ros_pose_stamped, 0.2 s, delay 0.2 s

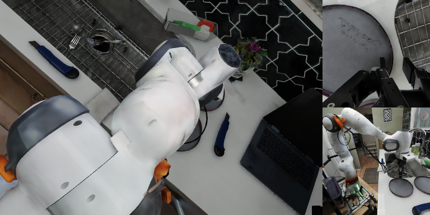R 414 286 50, 0 -1 -100, -44 90 -1, 32. Camera 1 0 856, 40 29 -87, 92 -12 38
pose: {position: {x: 0.4139, y: 0.2857, z: 0.0504}, orientation: {x: 0.225, y: -0.974, z: 0.005, w: 0.002}}
gripper: {position: 0.0318}

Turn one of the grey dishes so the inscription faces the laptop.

pose: {position: {x: 0.4210, y: 0.2877, z: 0.0516}, orientation: {x: 0.215, y: -0.977, z: 0.002, w: -0.002}}
gripper: {position: 0.0319}
